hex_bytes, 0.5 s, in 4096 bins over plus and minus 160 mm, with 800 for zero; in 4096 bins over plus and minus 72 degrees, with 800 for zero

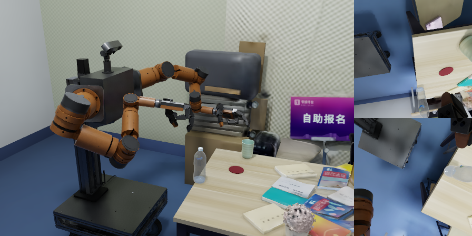R 21 629 1585, 0 100 0, -79 0 62, 60, tips -95 -71 151, -109 -132 154, -87 -153 152, -37 -91 43, -19 -109 34. L 352 773 1953, -22 58 -79, 91 41 4, 137, tips -93 51 165, -169 197 130, -146 221 126, -37 90 43, -19 109 35. Base. Head 0 49. Camera 947, 0 34 94, 100 0 0

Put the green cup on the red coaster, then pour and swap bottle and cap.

80080080080080080099D8008008008008008008008008008008008008008008008008008008008008001938008008008008008008008008008008008008008008009327D3800800800
